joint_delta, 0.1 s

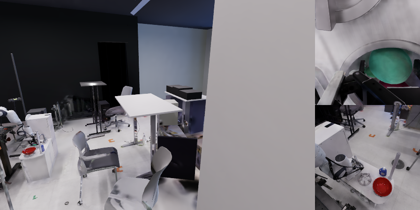R joints 16 91 1 -77 11 176 -73, 571 160 -11, 12 6 -99, -97 23 -11, 78. Camera 1701 -2615 1276, 31 91 -26, 95 -32 0

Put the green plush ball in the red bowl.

R500500500500500500500497
